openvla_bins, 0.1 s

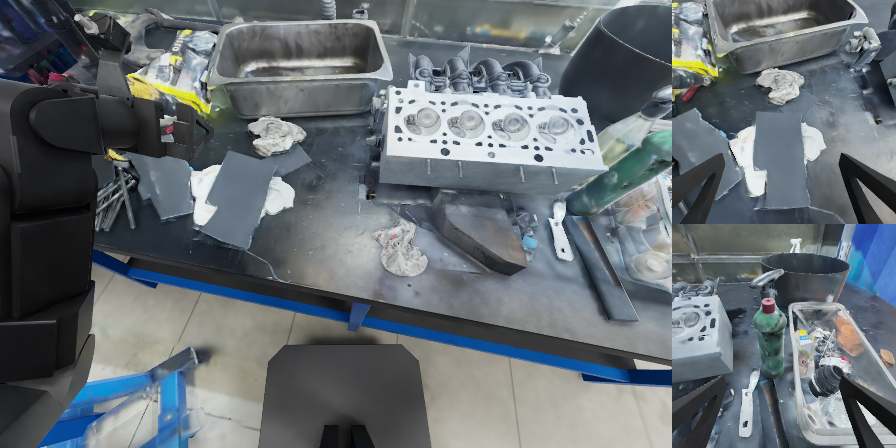R 563 -18 314, 32 -62 72, 94 27 -19, 99. L -242 -150 384, 20 -32 93, 97 22 -13, 99. Base. Camera 515, -1 -50 -87

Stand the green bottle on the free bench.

129 122 142 144 134 123 255 128 128 128 128 128 128 253 128 128 128
